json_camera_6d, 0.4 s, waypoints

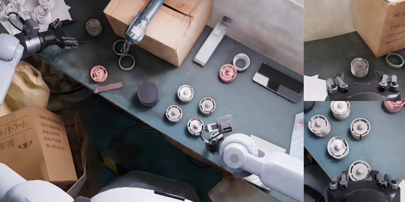R 215 124 1270, 1 -3 100, 95 -32 -2, 52. L -246 -248 1368, 65 -32 69, 62 75 -24, 75. Camera 1329, 0 -22 -97
{"right": {"position": [0.215, 0.124, 1.270], "rotation": [-0.318, -0.948, -0.020, 0.948, -0.318, -0.020], "gripper": 0.052}, "left": {"position": [-0.246, -0.248, 1.368], "rotation": [0.434, -0.583, -0.687, 0.622, 0.745, -0.239], "gripper": 0.075}}

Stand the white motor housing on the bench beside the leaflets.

{"right": {"position": [0.214, 0.126, 1.278], "rotation": [-0.316, -0.948, -0.021, 0.949, -0.316, -0.018], "gripper": 0.018}, "left": {"position": [-0.219, -0.260, 1.394], "rotation": [0.448, -0.589, -0.673, 0.616, 0.748, -0.245], "gripper": 0.076}}
